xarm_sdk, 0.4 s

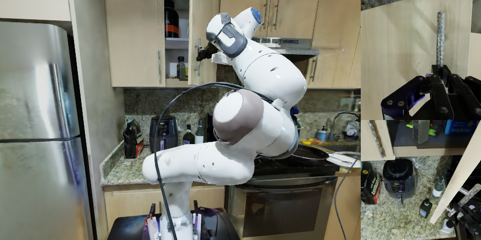R 344 -166 734, 88 40 -26, -41 91 1, 13. Camera -510 38 540, 98 -11 -18, -11 -99 0
arm.set_servo_cartesian([344.3, -165.6, 734.3, 178.9, 74.8, -156.8])
arm.set_gripper_position(124)

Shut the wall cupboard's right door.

arm.set_servo_cartesian([388.9, -121.2, 734.3, 179.3, 74.9, -162.3])
arm.set_gripper_position(0)
